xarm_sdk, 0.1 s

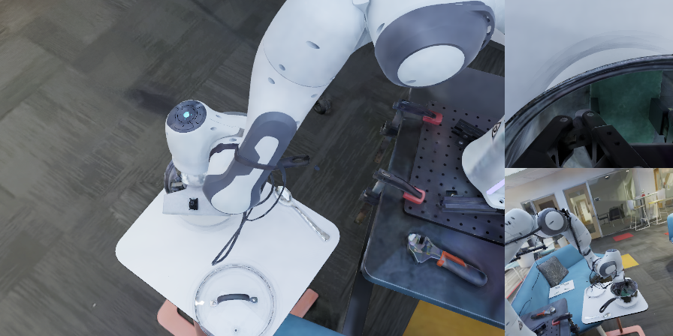R 574 206 17, 0 0 -100, 95 31 0, 50. Camera 313 594 974, 17 -47 -87, -94 -34 0
arm.set_servo_cartesian([573.6, 206.0, 17.3, 179.9, -0.2, 108.0])
arm.set_gripper_position(469)

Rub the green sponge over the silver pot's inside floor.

arm.set_servo_cartesian([571.5, 206.4, 16.2, 179.9, 0.4, 107.8])
arm.set_gripper_position(88)
